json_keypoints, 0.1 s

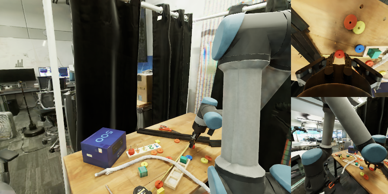R 417 -249 47, 25 6 -97, -18 98 1, 33. Camera 54 478 541, 70 -67 -25, -69 -72 -2
{"arm": {"points": [386.7, -256.3, 162.4, 421.7, -275.7, 46.2, 412.4, -223.3, 46.8]}}

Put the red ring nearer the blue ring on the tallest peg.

{"arm": {"points": [387.6, -256.9, 180.8, 422.3, -273.0, 64.9, 414.4, -228.5, 65.1]}}
